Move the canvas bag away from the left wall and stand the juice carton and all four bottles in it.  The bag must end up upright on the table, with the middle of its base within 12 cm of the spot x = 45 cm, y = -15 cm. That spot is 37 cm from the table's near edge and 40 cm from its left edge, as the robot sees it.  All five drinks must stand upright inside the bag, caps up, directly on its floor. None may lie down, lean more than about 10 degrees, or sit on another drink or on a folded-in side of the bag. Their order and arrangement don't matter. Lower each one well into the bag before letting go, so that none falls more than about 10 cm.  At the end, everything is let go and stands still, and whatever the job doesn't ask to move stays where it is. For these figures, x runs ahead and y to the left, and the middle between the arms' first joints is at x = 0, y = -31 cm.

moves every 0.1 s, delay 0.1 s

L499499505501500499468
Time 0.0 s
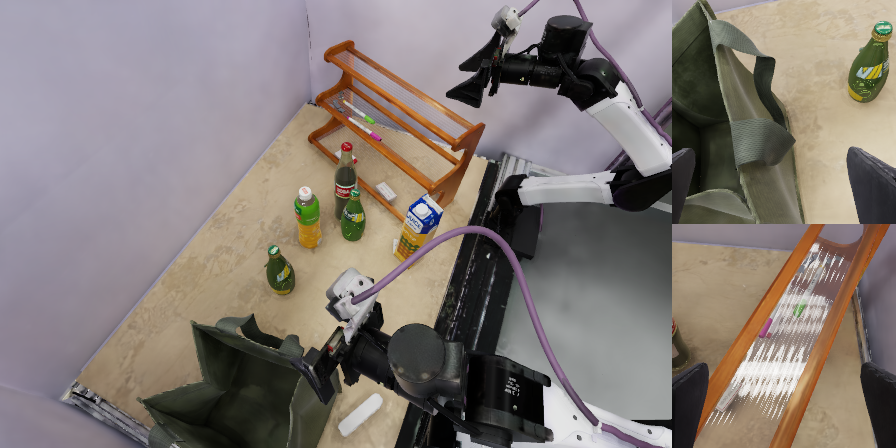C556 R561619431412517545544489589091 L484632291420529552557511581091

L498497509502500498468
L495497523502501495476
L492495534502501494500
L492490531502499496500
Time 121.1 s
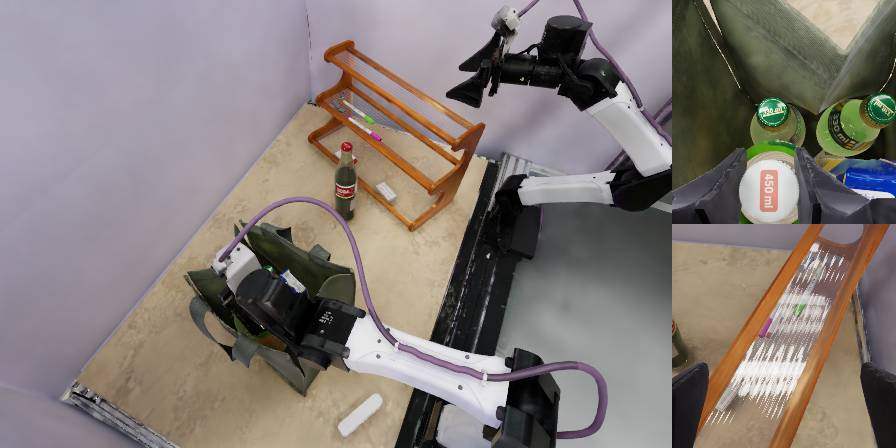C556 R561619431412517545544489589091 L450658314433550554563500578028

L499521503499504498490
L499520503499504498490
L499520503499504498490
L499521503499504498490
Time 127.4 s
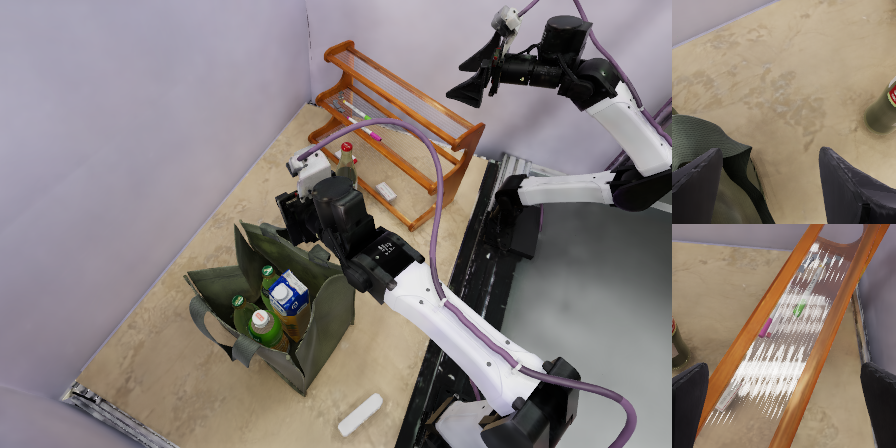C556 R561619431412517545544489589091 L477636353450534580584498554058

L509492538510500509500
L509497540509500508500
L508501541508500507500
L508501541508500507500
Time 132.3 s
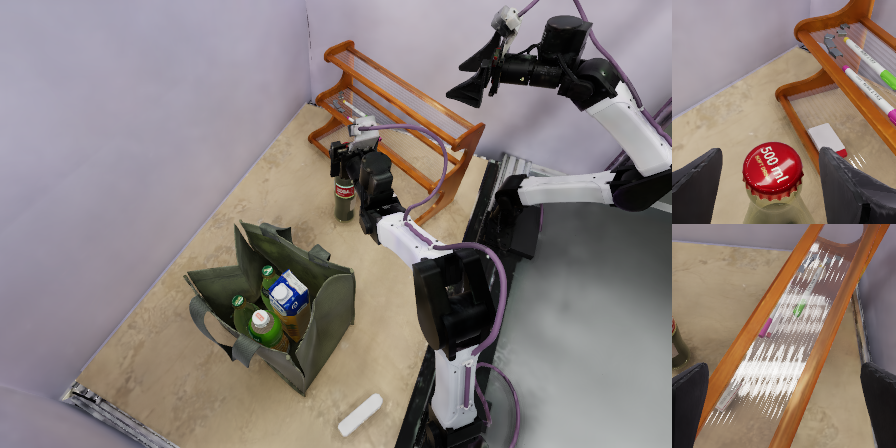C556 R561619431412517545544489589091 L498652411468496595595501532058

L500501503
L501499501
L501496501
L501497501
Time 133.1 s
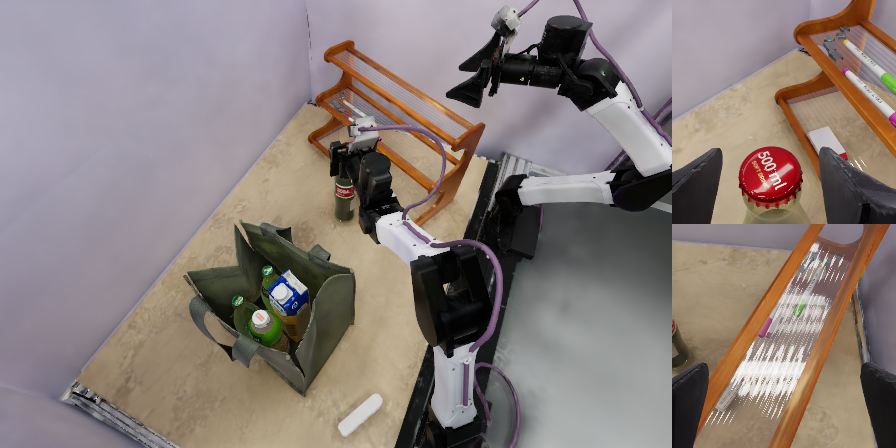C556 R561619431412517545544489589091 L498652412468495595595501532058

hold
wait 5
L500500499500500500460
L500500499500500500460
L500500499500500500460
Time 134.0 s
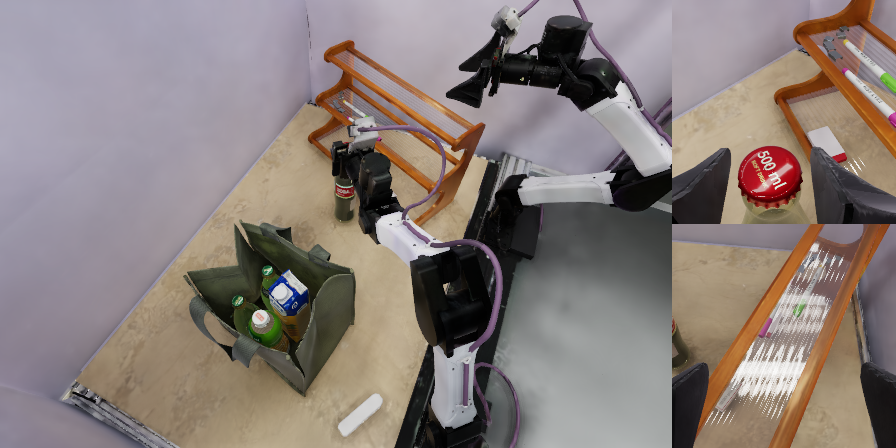C556 R561619431412517545544489589091 L498653412469495595595500532037

L500501499500500500474
L500500499500500501474
L500500499500500501474
L500482499506500502490
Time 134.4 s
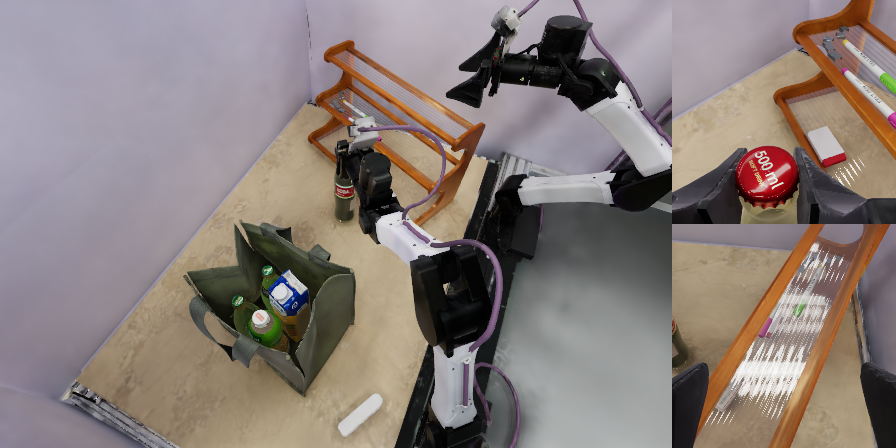C556 R561619431412517545544489589091 L498653412469495595595500532027

L500464500511500504490
L500444497514499505490
L500426494516499506490
L500426494516499506490
L500427494516499506490
L500427494517499506490
L500427494518499506490
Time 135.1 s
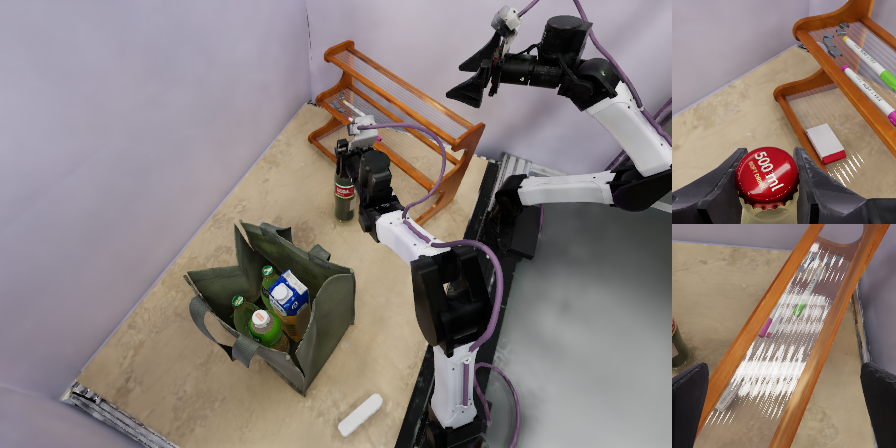C556 R561619431412517545544489589091 L498653413469497595595500531027

L500428493518499506490
L501412484518498507490
L502413484518498507490
L502417485518499507490
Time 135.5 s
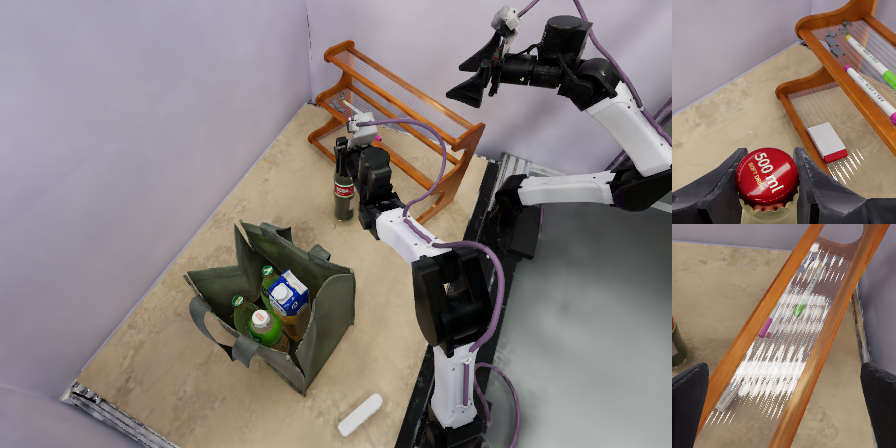C556 R561619431412517545544489589091 L497651412467498595595500533027

L502426488518499507490
L502425483515498506490
L501423470512496505490
L502430472511497504490
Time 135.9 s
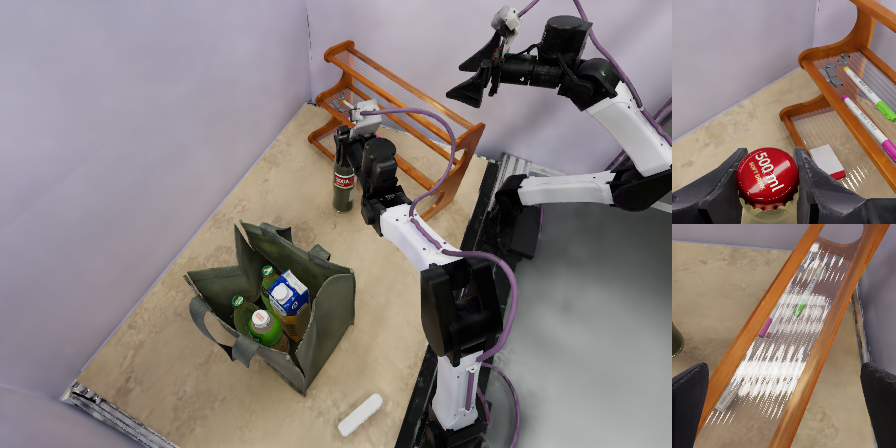C556 R561619431412517545544489589091 L497640410466493594594500534027

L502418462511495505490
L502426471513497506490
L501427464511495505490
L501426459509494505490
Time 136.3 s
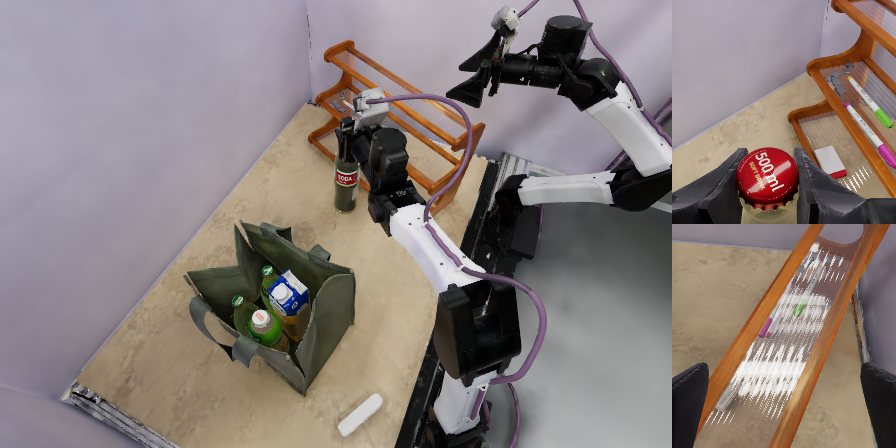C556 R561619431412517545544489589091 L498628402463493593593500537027

L501425452507493504490
L500435461508494504490
L499430458509494504490
L498430457508493504490
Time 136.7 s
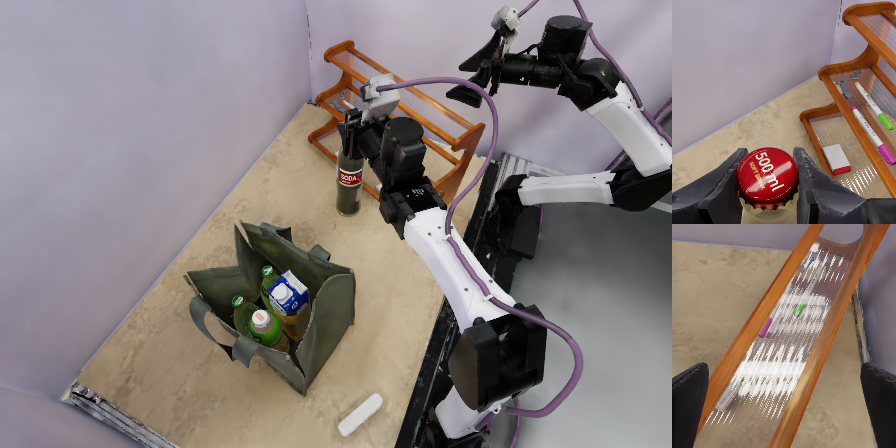C556 R561619431412517545544489589091 L499615391458494591591500542027

L497432452506492503490
L496432446505491503490
L496431442504490503490
L494433441504490503490
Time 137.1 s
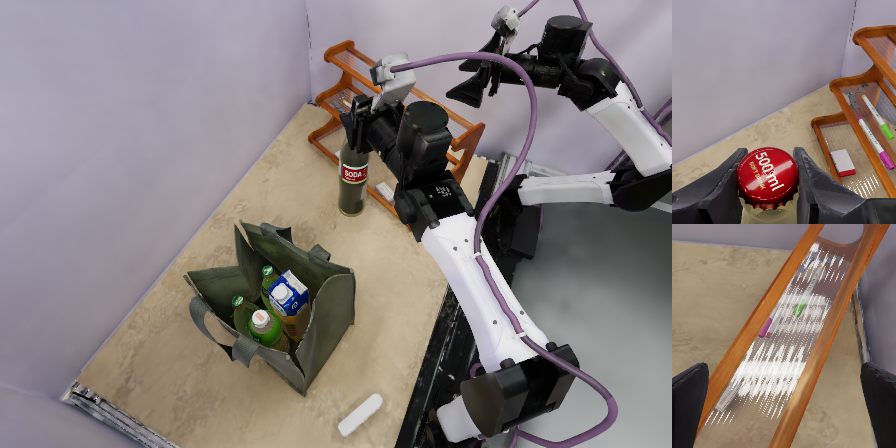C556 R561619431412517545544489589091 L500600379453494588588500547027

L494437443503490503490
L494444446502490502490
L493452449500490501490
L493462457498491500490
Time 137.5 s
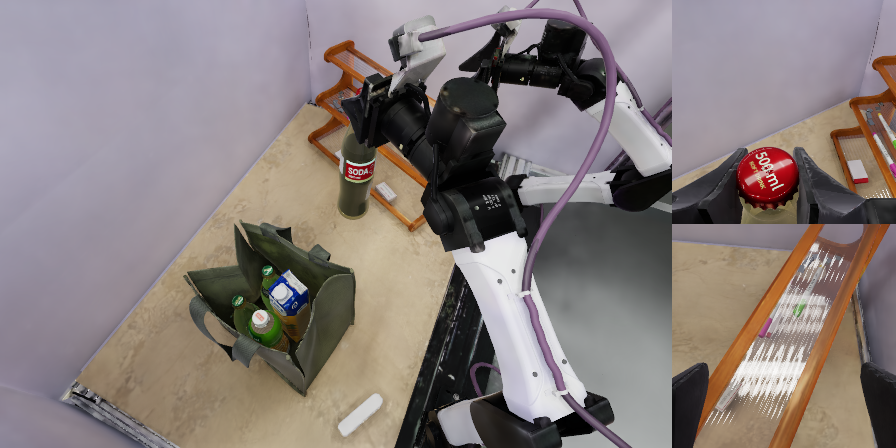C556 R561619431412517545544489589091 L500579361445491583584500555027

L493470464497492499490
L491487480495494499490
L488505499493496498490
L485521516491498496490
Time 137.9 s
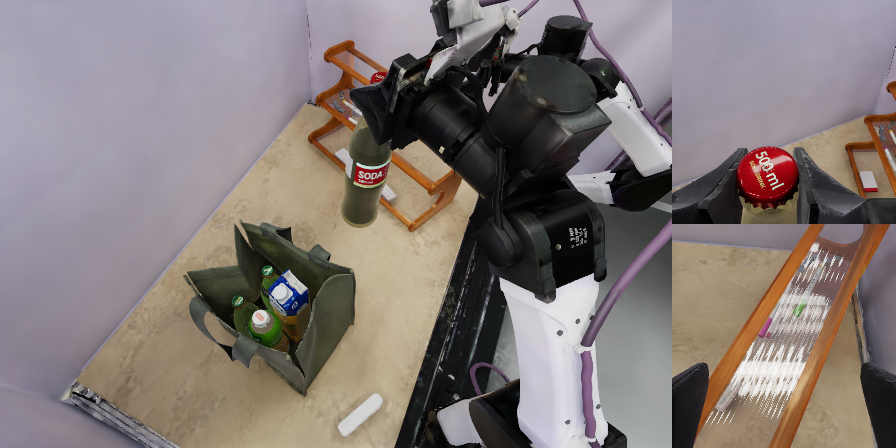C556 R561619431412517545544489589091 L502562342439486578579498561027

L483529527490499496490
L483526531492499497490
L485517528496500498490
L487509525
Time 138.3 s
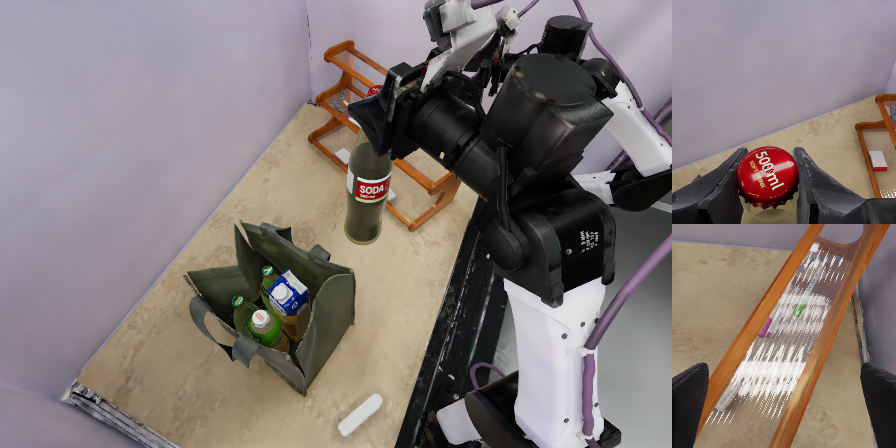C556 R561619431412517545544489589091 L501567341438496578578501563027

L488504524
L488503524
L488502524
L489502523
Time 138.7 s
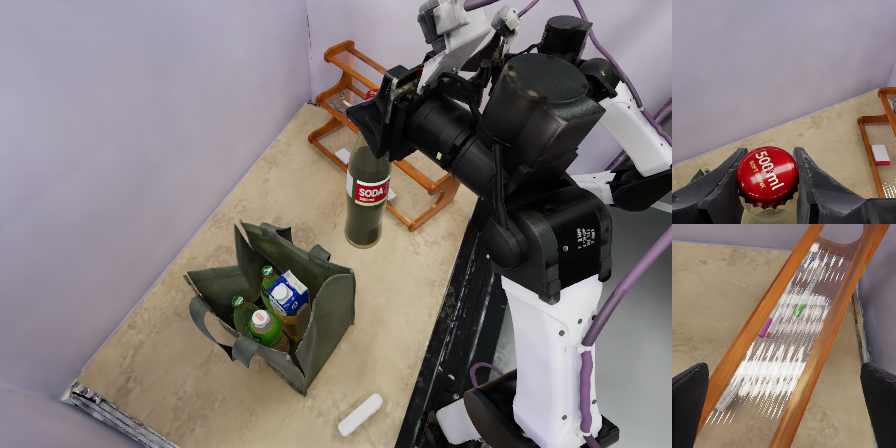C556 R561619431412517545544489589091 L500568342437498578578502563027

L492498519503501501490
L498491510505501502490
L502485502506501503490
L503483497506500503490
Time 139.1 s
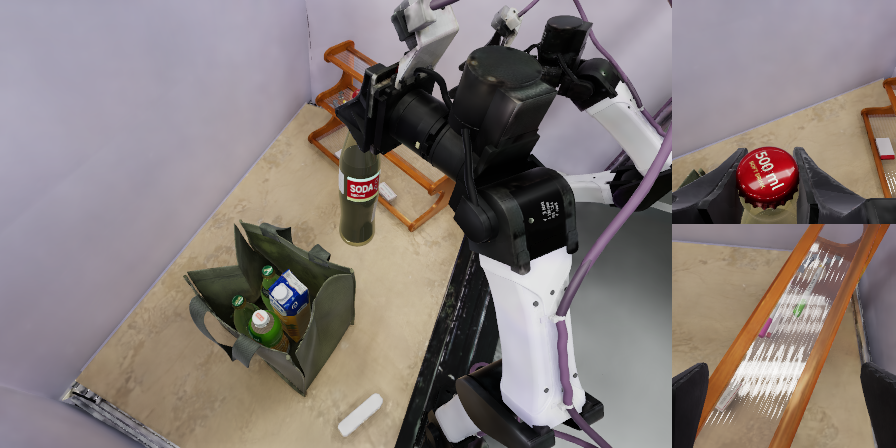C556 R561619431412517545544489589091 L497573348437502578578503563027

L502484497506500503490
L502485497506500503490
L502485497506500503490
L499485494506500503490
L496486491505499503490
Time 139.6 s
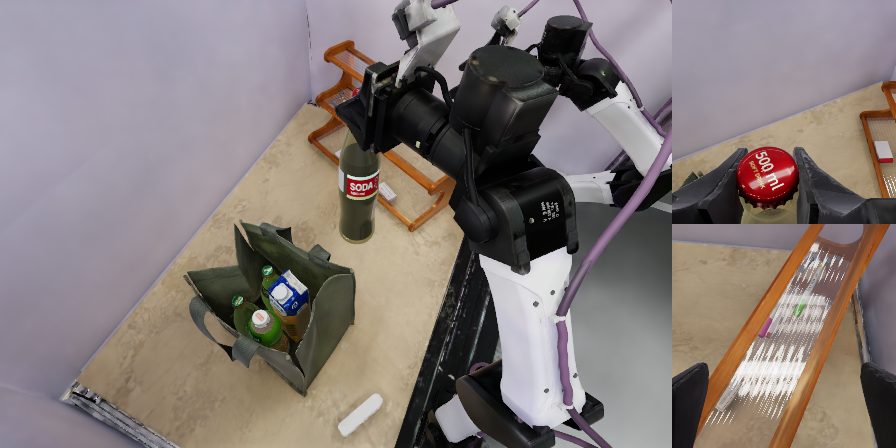C556 R561619431412517545544489589091 L497572348437501578578502563027

L487487483505497502490
L478489476504495502490
L470490469504494502490
L468492466503493502490
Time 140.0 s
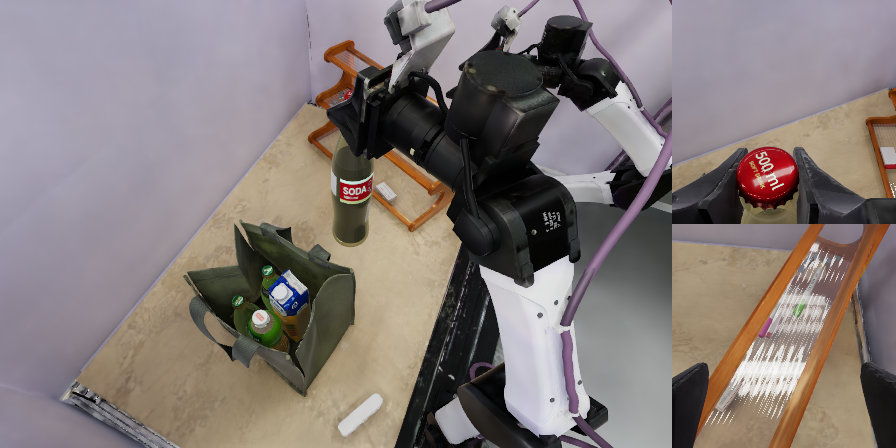C556 R561619431412517545544489589091 L493570343434499576575501566027

L472493469503495502490
L474494472503496502490
L474495474502498501490
L472495475502498501490
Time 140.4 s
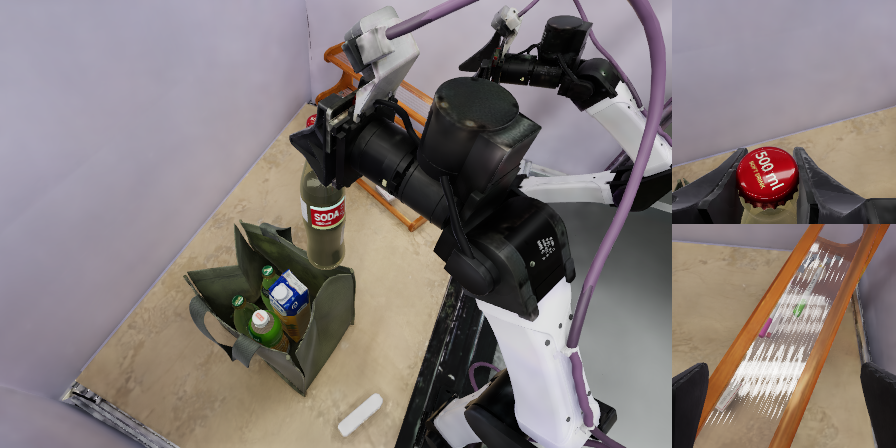C556 R561619431412517545544489589091 L482570330427498569569502573027

L471494474503497501490
L471494473503497502490
L472494475502497501490
L471494475502497502490
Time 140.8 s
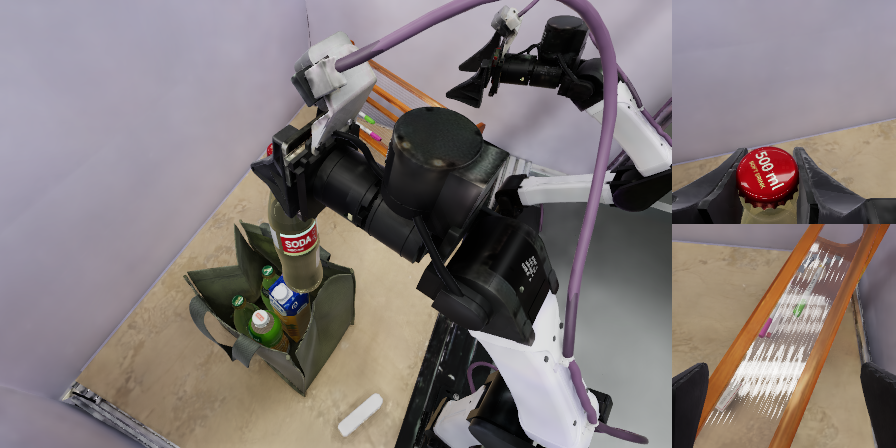C556 R561619431412517545544489589091 L472570319422498563563501578027

L469494475502497502490
L476495485
L479500491
L482504495503501502490
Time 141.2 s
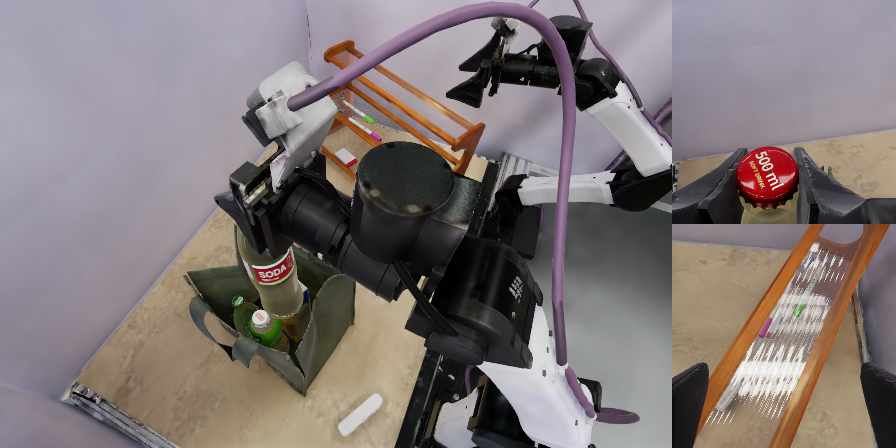C556 R561619431412517545544489589091 L465570309418499558558501582027

L486517497503502502490
L490527495503501503490
L498529493503501505490
L505523492505501508490
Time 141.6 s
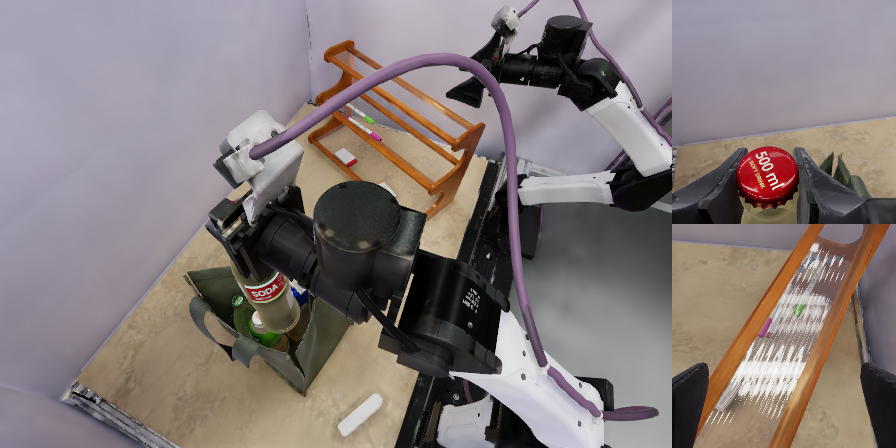C556 R561619431412517545544489589091 L460582307418505558558499582027

L506511493506501511490
L506508493506501512490
L505511493506501511490
L503511494505501510490
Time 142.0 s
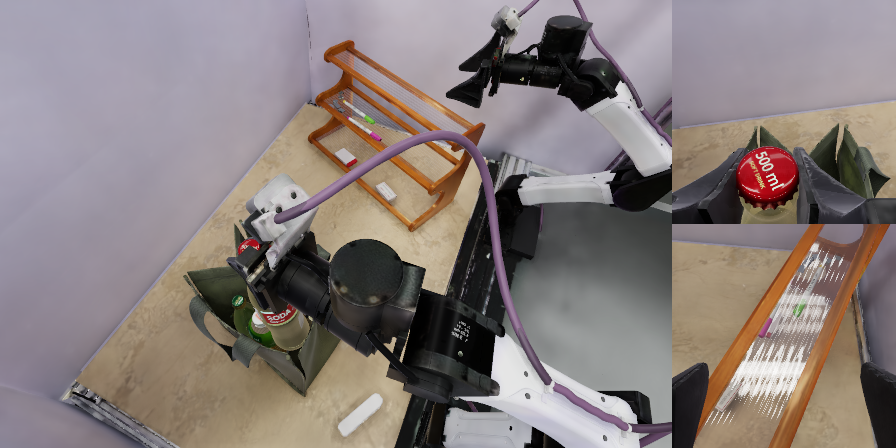C556 R561619431412517545544489589091 L463595304419503558558499581027

L502518495504501507490
L501522496503501505490
L500514498503501505490
L496518501500500501490
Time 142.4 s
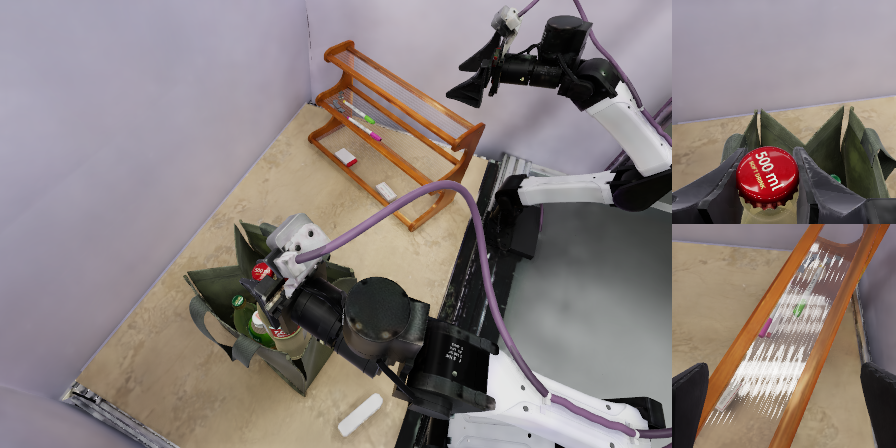C556 R561619431412517545544489589091 L465605302419502558558499581027

L491521504498500498490
L491515504
L491525503494500493490
L492533502490500488490
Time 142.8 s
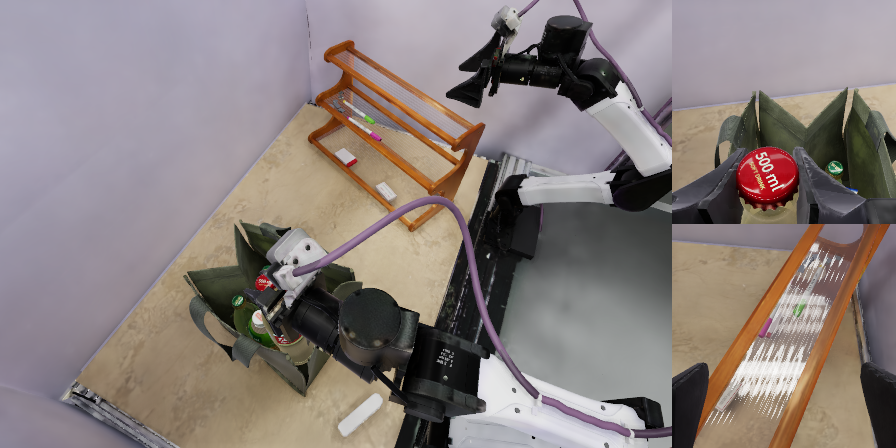C556 R561619431412517545544489589091 L465611302419505558558498581027

L493543502486500482490
L494552501483500477490
L497554500482500475490
L499552498482500475490
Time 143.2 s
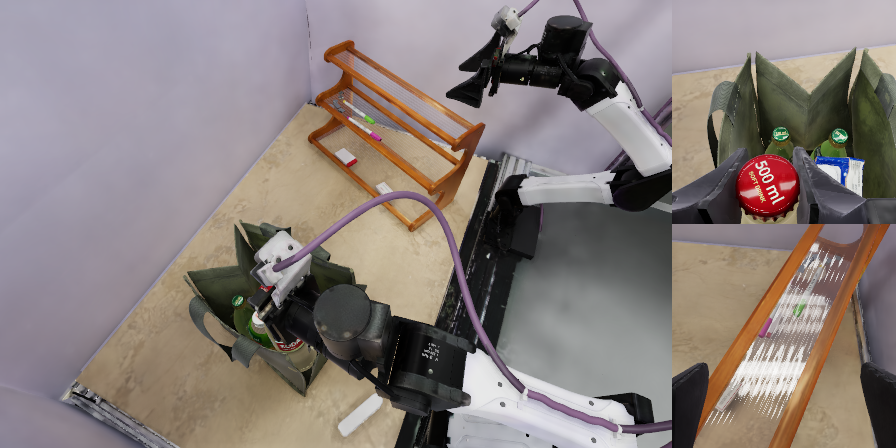C556 R561619431412517545544489589091 L464622303421523558559499581027

L501548498484500480490
L502545497486500483490
L504543497490500489490
L503545497493500492490
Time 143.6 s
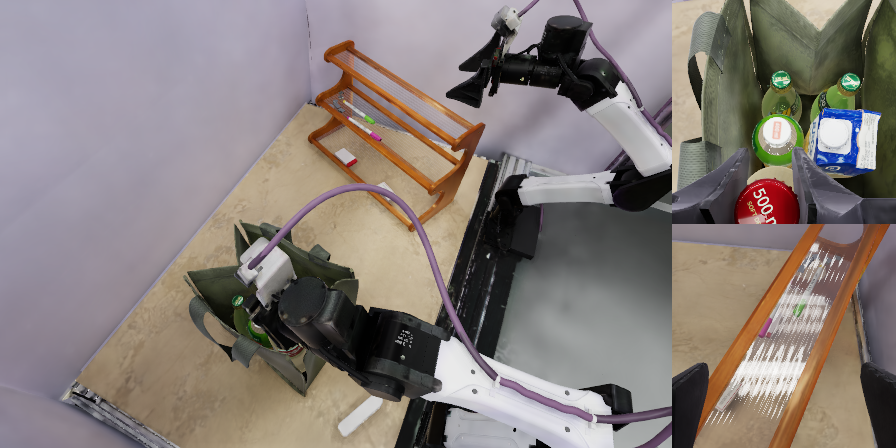C556 R561619431412517545544489589091 L464635302427543553558499581025

L503549497495500494490
L505547496496500495490
L505530497498500498490
L503516498
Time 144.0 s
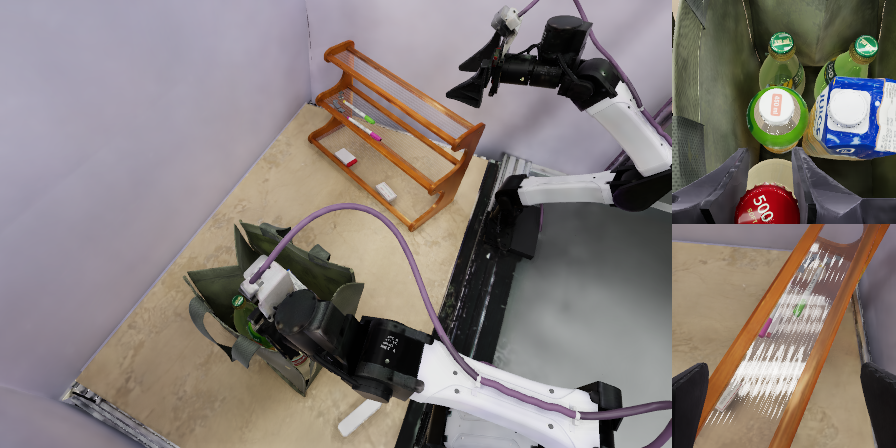C556 R561619431412517545544489589091 L465649301430551551558498581025

L502509499
L501510500
L502513500500500501490
L502514500
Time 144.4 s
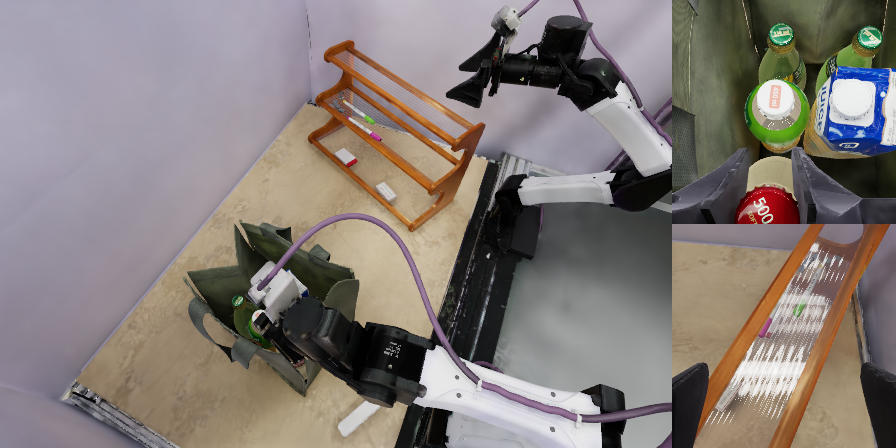C556 R561619431412517545544489589091 L466651301429548551558499581025

L502514499
L502512499500500500490
L502512499
L502512499
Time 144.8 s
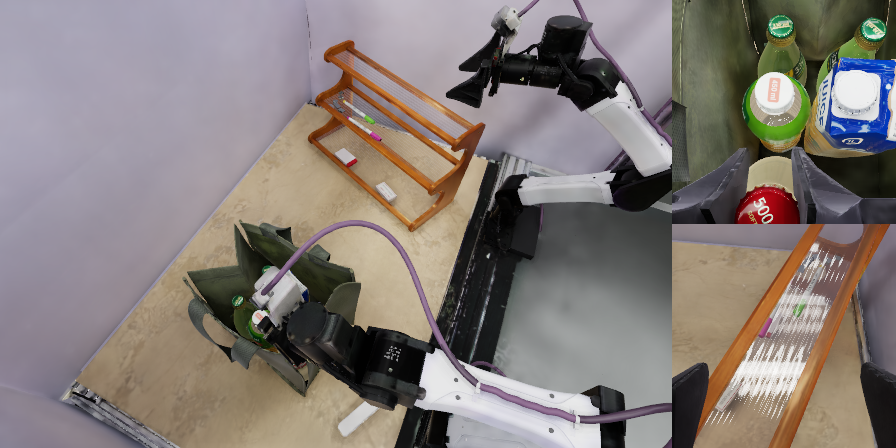C556 R561619431412517545544489589091 L467654301429548551558499581025

L501509499
L500508500
L500506500
L500506500
